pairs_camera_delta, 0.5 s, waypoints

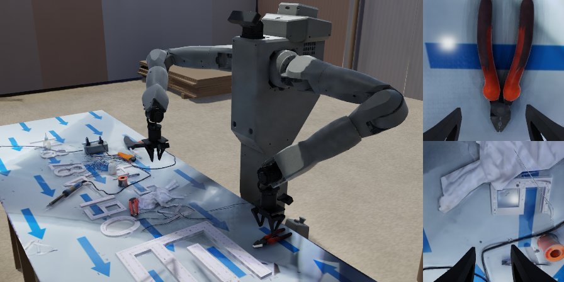R -253 79 1930, -1 94 33, -85 17 -50, 34. L 202 312 1544, 0 94 34, 58 28 -76, 63. Base. Head 0 54. Camera 877, 0 -94 -34

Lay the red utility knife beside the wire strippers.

R: position x=+0 y=+0 z=+0 grip=+1 | L: position x=-56 y=-33 z=+13 rotation rx=-0.1 ry=-7.6 rz=-3.2 grip=-9
